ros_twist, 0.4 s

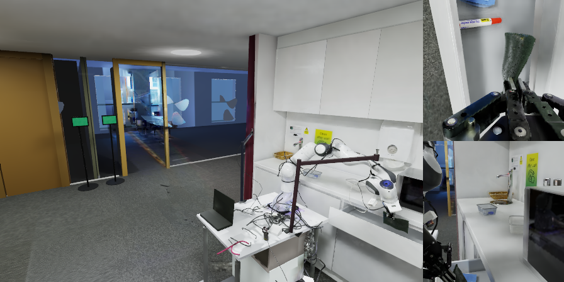R 294 -663 24, 55 1 -83, 83 0 55, 6. Camera -1462 -1264 862, 47 85 -22, 87 -49 0

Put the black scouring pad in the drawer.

twist: {linear: {x: 0.096, y: -0.025, z: -0.154}, angular: {x: 0.02, y: -0.18, z: 0.00}}
gripper: {position: 0.000}
